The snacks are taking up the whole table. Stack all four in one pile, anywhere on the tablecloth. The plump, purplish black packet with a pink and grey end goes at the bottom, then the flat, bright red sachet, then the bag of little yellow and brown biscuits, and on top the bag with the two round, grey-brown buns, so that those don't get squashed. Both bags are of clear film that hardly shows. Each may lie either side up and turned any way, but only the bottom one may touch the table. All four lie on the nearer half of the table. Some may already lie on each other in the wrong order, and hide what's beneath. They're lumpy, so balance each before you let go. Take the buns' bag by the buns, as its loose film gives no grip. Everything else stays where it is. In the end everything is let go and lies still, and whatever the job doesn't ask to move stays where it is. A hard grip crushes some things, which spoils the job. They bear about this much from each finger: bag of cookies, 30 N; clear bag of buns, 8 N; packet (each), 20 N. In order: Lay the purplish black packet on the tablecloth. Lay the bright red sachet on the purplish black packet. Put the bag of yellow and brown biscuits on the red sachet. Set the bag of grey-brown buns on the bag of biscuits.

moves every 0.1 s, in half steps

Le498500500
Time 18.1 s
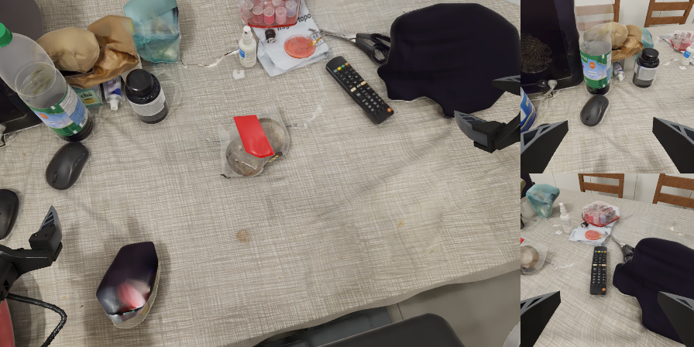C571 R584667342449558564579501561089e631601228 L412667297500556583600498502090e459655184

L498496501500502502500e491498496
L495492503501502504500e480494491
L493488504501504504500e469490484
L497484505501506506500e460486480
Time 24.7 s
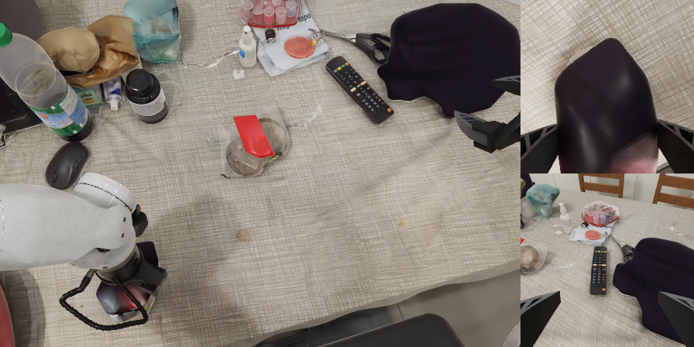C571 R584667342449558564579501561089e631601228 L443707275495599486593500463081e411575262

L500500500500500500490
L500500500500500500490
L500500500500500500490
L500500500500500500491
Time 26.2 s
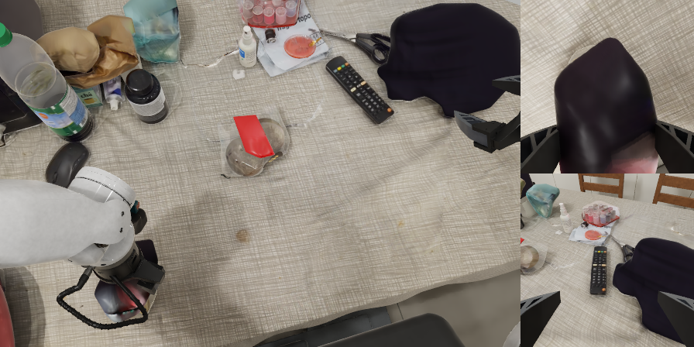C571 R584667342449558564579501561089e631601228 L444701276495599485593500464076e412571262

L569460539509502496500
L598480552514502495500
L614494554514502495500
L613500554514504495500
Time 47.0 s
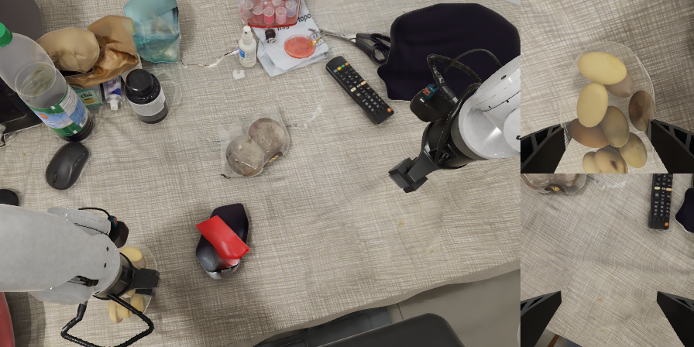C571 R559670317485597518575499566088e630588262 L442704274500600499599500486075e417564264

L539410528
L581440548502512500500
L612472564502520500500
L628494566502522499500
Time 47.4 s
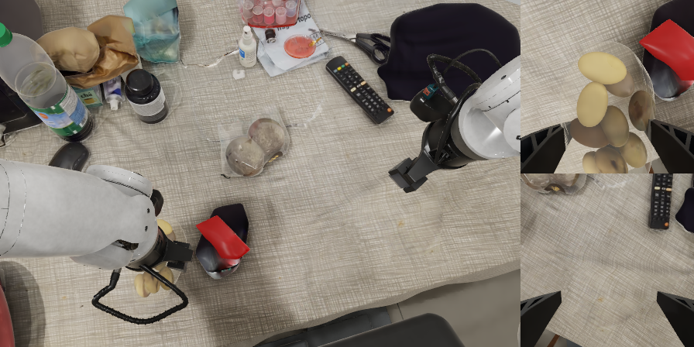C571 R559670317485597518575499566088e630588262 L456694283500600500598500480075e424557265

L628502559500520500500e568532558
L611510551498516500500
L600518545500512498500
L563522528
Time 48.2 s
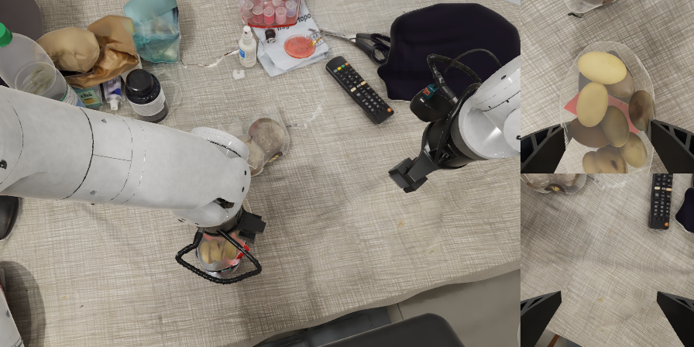C571 R559670317485597518575499566088e630588262 L483698296500600501595500469075e441567278

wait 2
L502508500
L500514498498500500500
L500516498
L499514498
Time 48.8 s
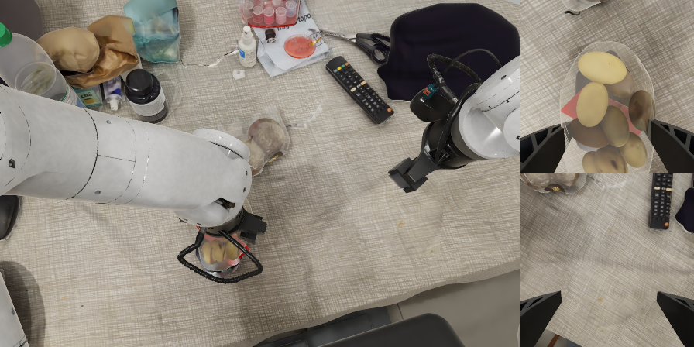C571 R559670317485597518575499566088e630588262 L483700296500600500595500469075e441568279

L499512498
L498510500498498500500
L500510500
L499510498
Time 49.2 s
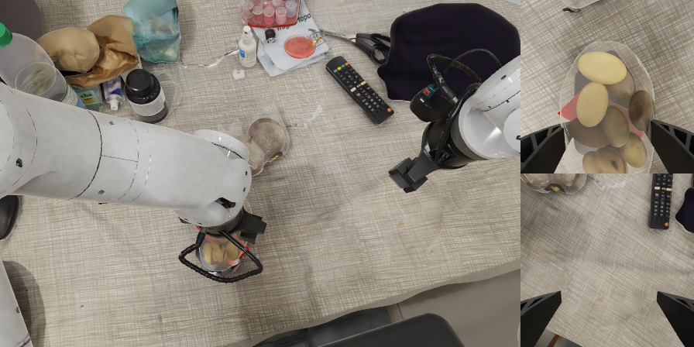C571 R559670317485597518575499566088e630588262 L483702296500600499595499470075e442570280

L499508498
L498504500500502500515
L500502500500502500515
L499502498500500500509
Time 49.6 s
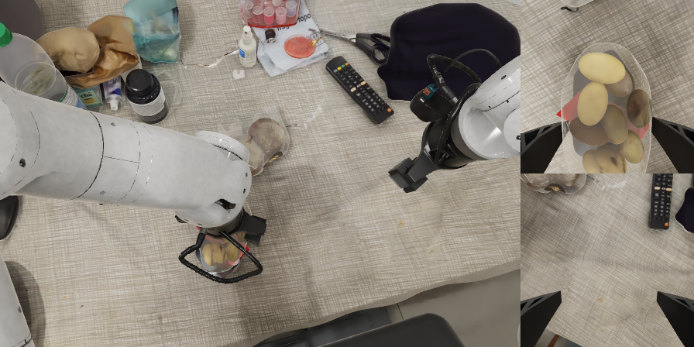C571 R559670317485597518575499566088e630588262 L483703296501600499595499469088e442570280

hold
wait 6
R489504503500492500500 L500490500
R477508509500486498500 L500480500
R461512517506470501500 L501454504
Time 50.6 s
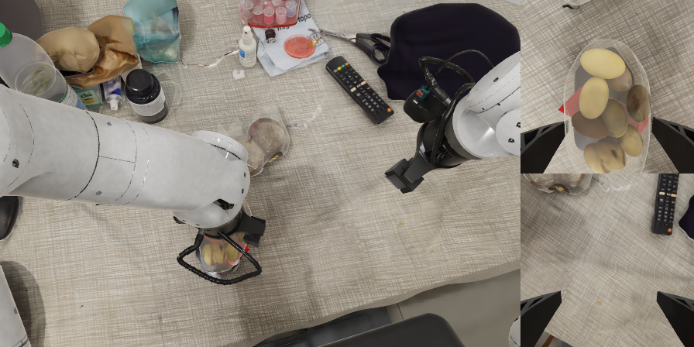C571 R556672319483597519569498572088e628586265 L483700295501600499595499470089e441568279

R461510517497474495500 L501462504
R450516519493472488500e401342628 L502454509
R418522534494448482500e350328670 L492438500
R377534534494426482500e316368682 L483422504e458450461
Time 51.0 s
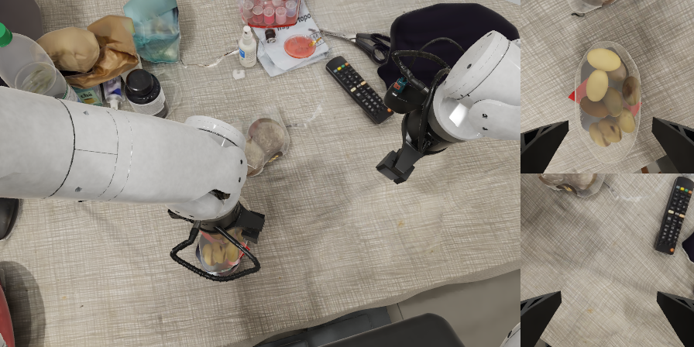C571 R553673323485597516559496580088e620570276 L482692295501600498595499469089e439562276

R363542531495420485500e312428656 L436432493511500498500e417452435
R396536531497432485500 L398446480518498494500
R423530537499442487500 L375456466516496494500
R421528539501444488500 L374460468516496494500
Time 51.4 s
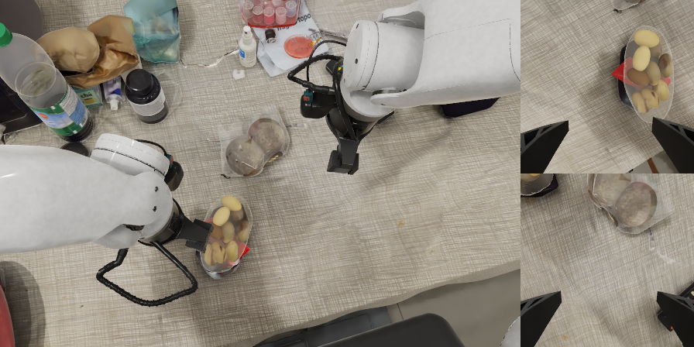C571 R528681331489599506506495600088e584561301 L461680290503600509595500468089e418553255

R421528539501444488500 L374462468515496495500
R417526538498444489500 L376462468517496496500
R423526537501444488500e376516518 L383464474518496494500
R428524536501444488500e383520509 L389466475516496494500
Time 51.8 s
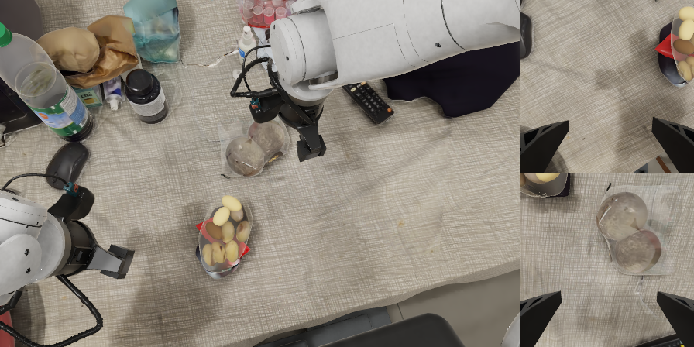C571 R511686338495600501464497593088e560565307 L436674282506598519595500468089e402552226

R432530533500458490500 L421472487514496495500e476518377
R432536535501474494500 L449478498511496498500e493508424
R447534524500488498500 L476486505506498499500
R461526515 L488492505
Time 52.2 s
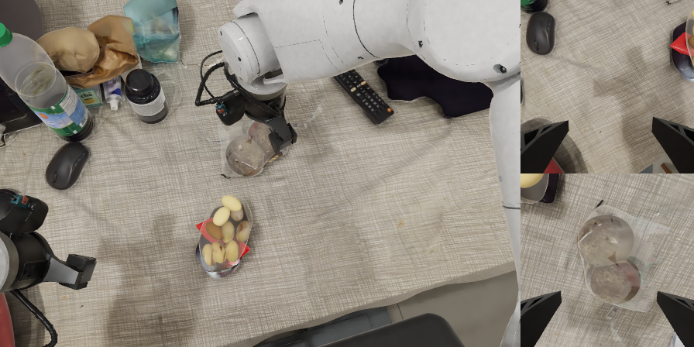C571 R500692343499600501449499586088e545572308 L427671281508597524595500469089e400553210

R484514508e472510495 L495496505
R493504502e482498496 L495498503
R505498505 L498498501
R503498503
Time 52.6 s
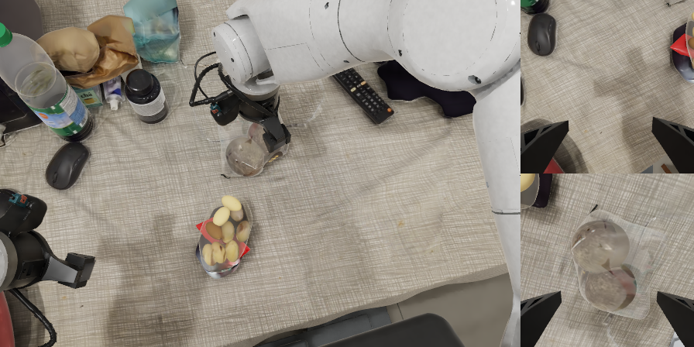C571 R498694344499600501449499586088e542574308 L427670281508597524595500469089e400553210

hold
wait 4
R500526502500498500500
R499546504500496498500
R498550500
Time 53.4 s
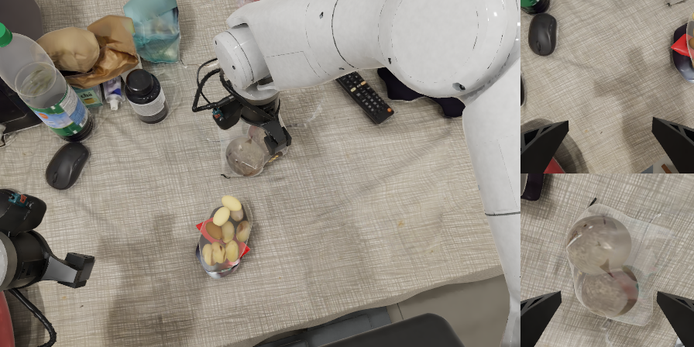C571 R498699344500600501448499585088e540577308 L427670281508597524595500469089e400553210

R496528499
R498522500e477510494
R498524501e475510494
R502526500
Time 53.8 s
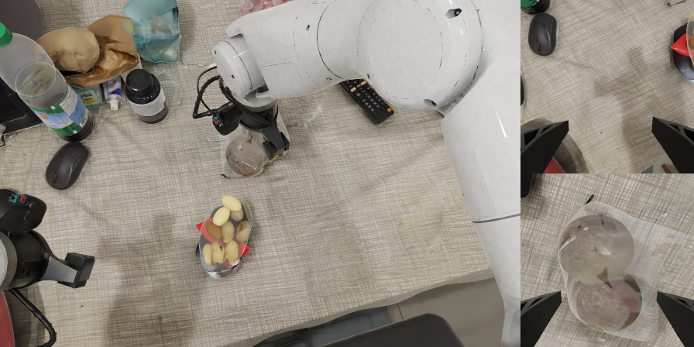C571 R498704345500600501448499585088e537581308 L427670281508597524595500469089e400553210

R500522500
R499516498
R498514500
R498512500e481504493
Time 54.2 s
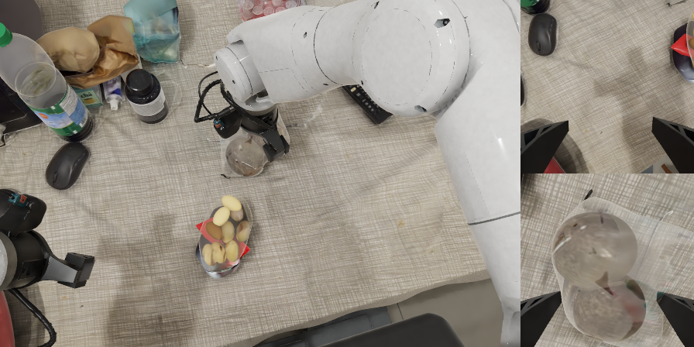C571 R498707344500600501448499585088e536583308 L427670281508597524595500469089e400553210

R499512498e479504493
R502512500
R500510502
R499506498
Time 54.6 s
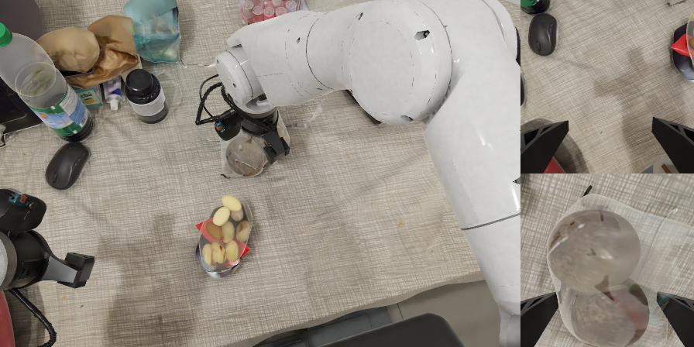C571 R498709345500600501448499585088e534584307 L427670281508597524595500469089e400553210

hold
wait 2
R498500500500498500495
R498500500500498500495
R498500500500500500494
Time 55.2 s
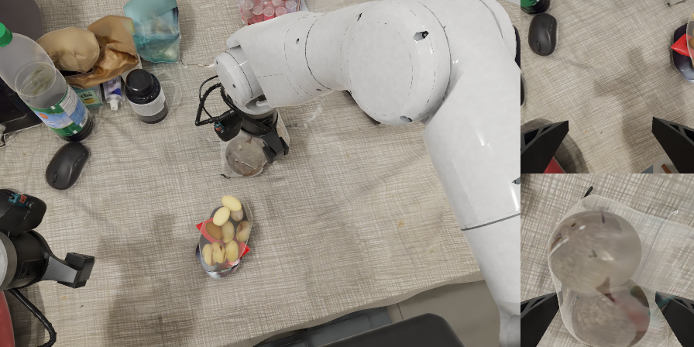C571 R498709344500600501447499585084e534584307 L427670281508597524595500469089e400553210

R500500500500500500494
R500500500500500500494
R500500500500500500495
hold
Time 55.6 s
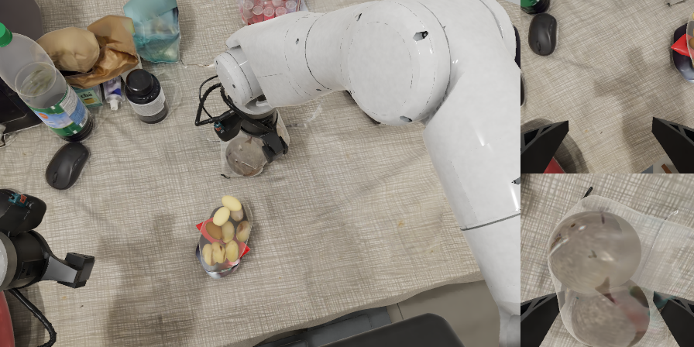C571 R498709344500600501447499585081e534584307 L427670281508597524595500469089e400553210

hold
R500500500500500500507
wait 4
R500488500
R500476500
R500448502
R500428502
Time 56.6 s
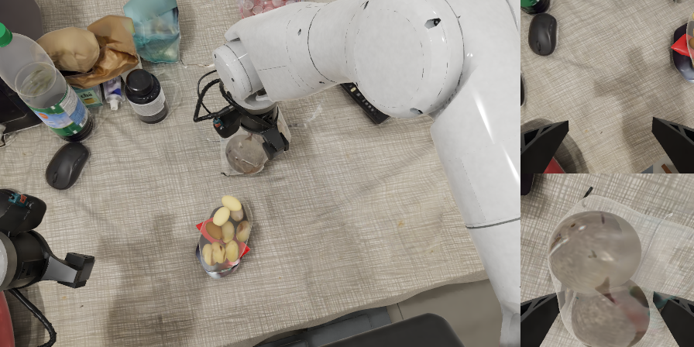C571 R498702344500600501447499585081e534578306 L427670281508597524595500469089e400553210

R499414504e500426482
R498410501e499426477
R498412493
R493416480
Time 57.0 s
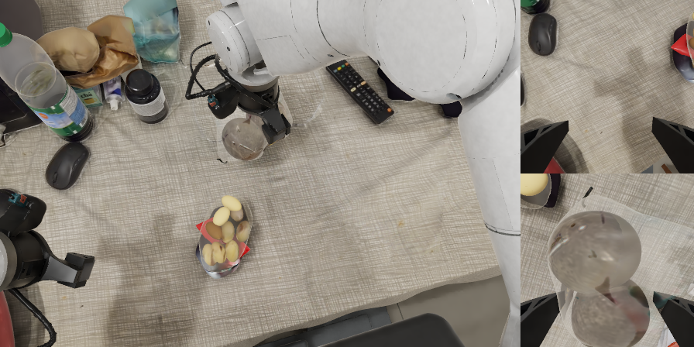C571 R497685343500600501447499585081e535564302 L427670281508597524595500469089e400553210

R480438440500480502500
R469456406500462502500
R465480380498456500500
R461492380500458500500
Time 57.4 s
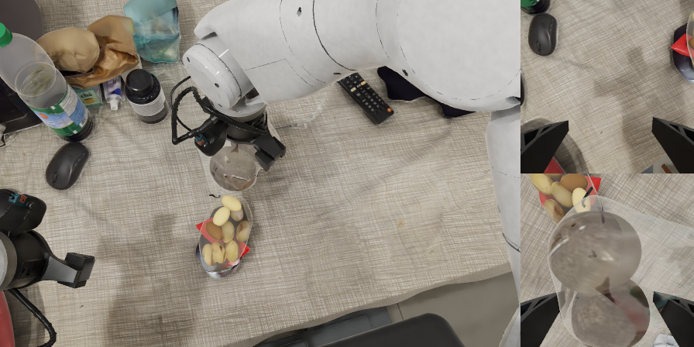C571 R491677325499600502428498569081e533552294 L427670281508597524595500469089e400553210

R464500376498458500500
R463500378498456500500
R469510396500468500500
R474516411500482500500
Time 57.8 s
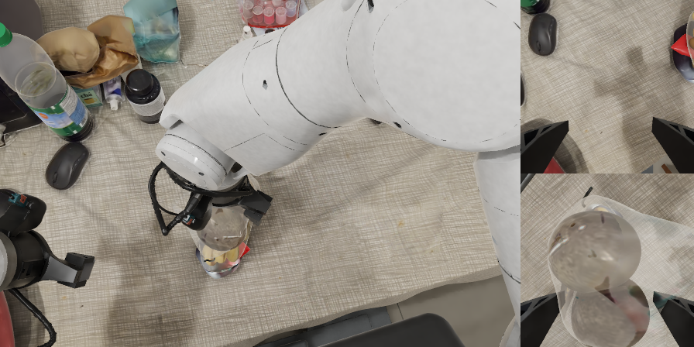C571 R485678304499600501414498550081e528548288 L427670281508597524595500469089e400553210

R485518443500492498500
R490516467e503520521
R495510486e514518526
R494502490
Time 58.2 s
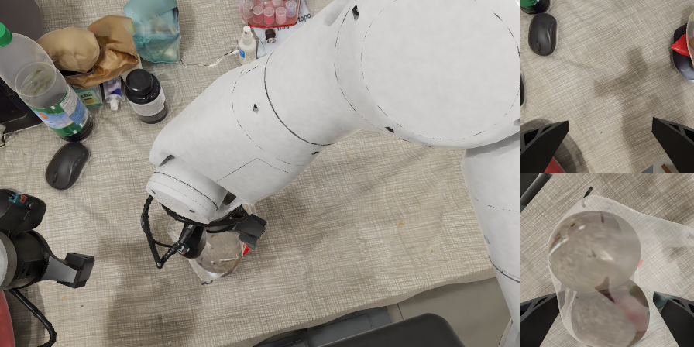C571 R483682296500600502412499547081e526551290 L427670281508597524595500469089e400553210

hold
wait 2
R498506500498500501500
R498512500
R500514502
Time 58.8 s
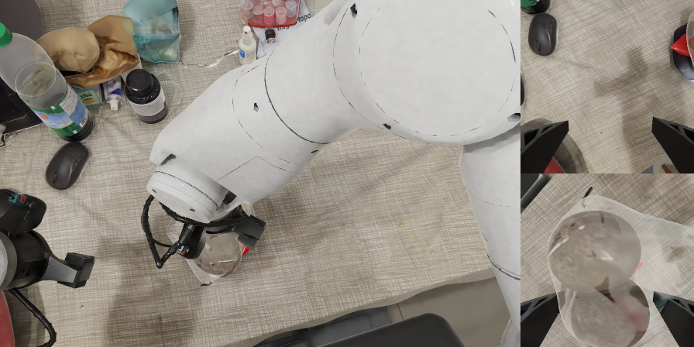C571 R482683296499600500412499547081e527553291 L427670281508597524595500469089e400553210

R501512502500500502500e515518522
R502512500e519520525
R499508496
R499508498
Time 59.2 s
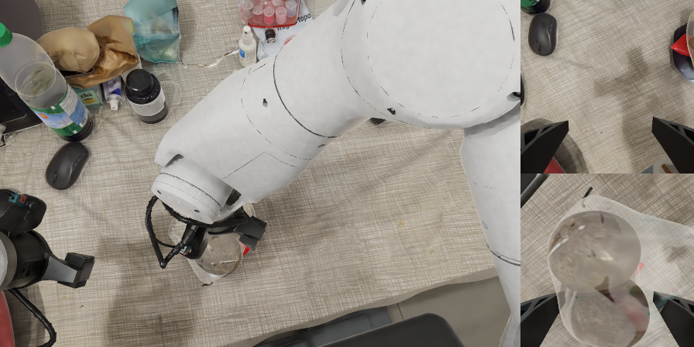C571 R482685296499600500412499547081e528556294 L427670281508597524595500469089e400553210

R498508501
R500506500
R502504500500500500514e508508510
R502502500500500500509e510508511
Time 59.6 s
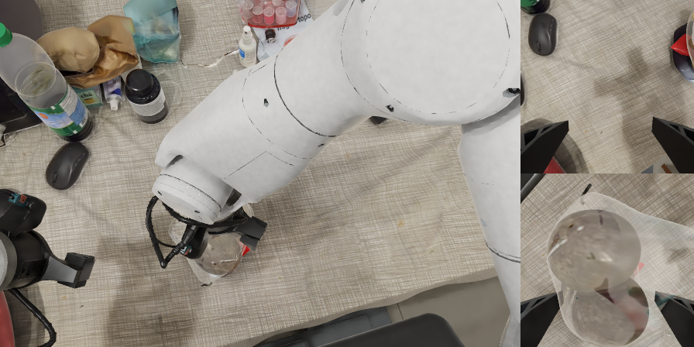C571 R482686296498600500412498547084e529557295 L427670281508597524595500469089e400553210

R500500498498500501506
hold
hold
hold
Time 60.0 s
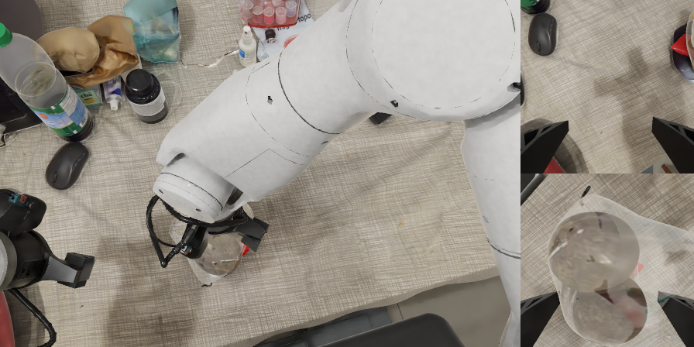C571 R482686296498600499412498547089e530557296 L427670281508597524595500469089e400553210

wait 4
R500490500
R500480500
R498454501
R498434500
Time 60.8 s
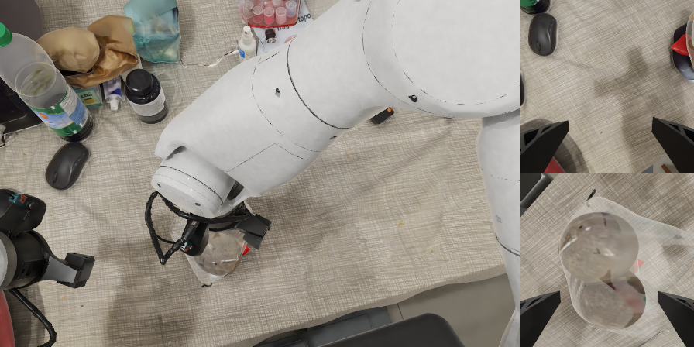C571 R483680296499600499412499547089e533553295 L427670281508597524595500469089e400553210

R515428506500508502500
R536432511499516504500
R583460524498532508500
R616486532495546511500
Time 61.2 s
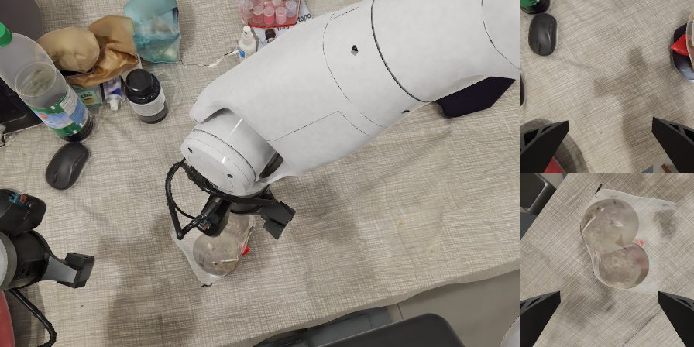C571 R495669300494600499421496561089e548544293 L427670281508597524595500469089e400553210

R638502535491552510500
R634502534491552510500e622484490
R634502534491552510500e615486476
R635500537494552509500
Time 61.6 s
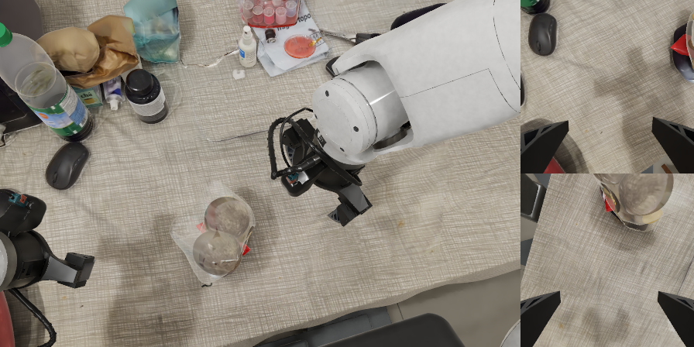C571 R522670307486599497449495586089e573542291 L427670281508597524595500469089e400553210

R634502534494552509500
R632502534493552511500
R625502534493550511500
R619502535494548509500
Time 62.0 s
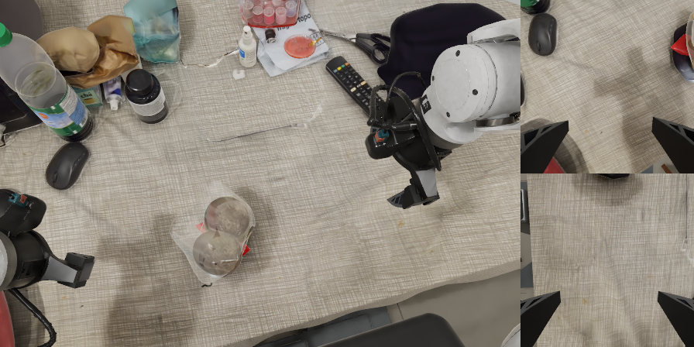C571 R549670314478598498482498598089e594543282 L427670281508597524595500469089e400553210

R584500526497534505500
R554500517499522504500
R522500509500510502500
R507500506
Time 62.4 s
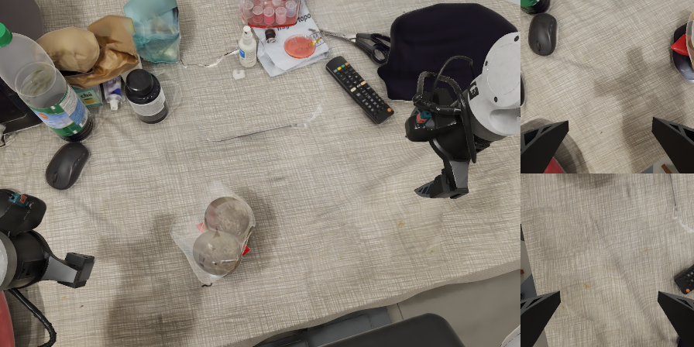C571 R559671317476597500496499600089e600544278 L427670281508597524595500469089e400553210

hold
hold
hold
hold
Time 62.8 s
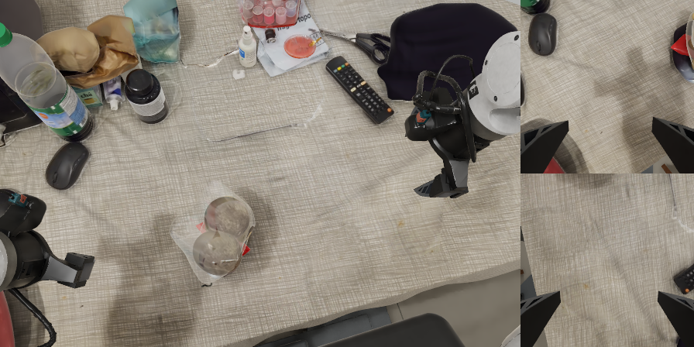C571 R559671317476597500496499600089e600544278 L427670281508597524595500469089e400553210

hold
hold
hold
hold
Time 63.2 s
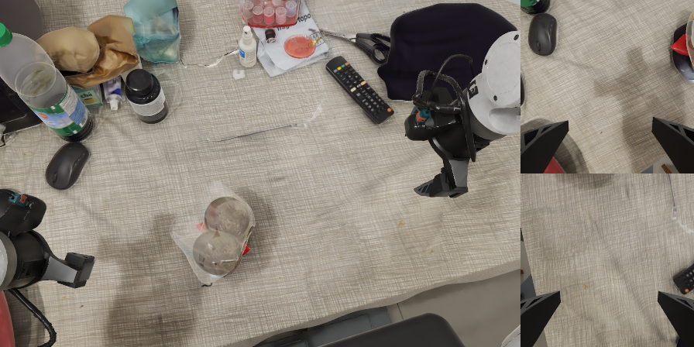C571 R559671317476597500496499600089e600544278 L427670281508597524595500469089e400553210

hold
hold
hold
hold
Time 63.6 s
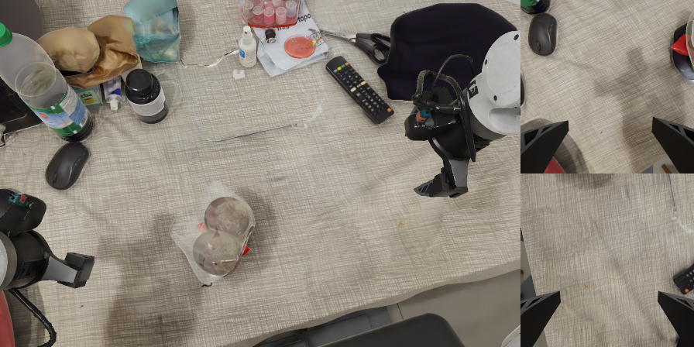C571 R559671317476597500496499600089e600544278 L427670281508597524595500469089e400553210

done
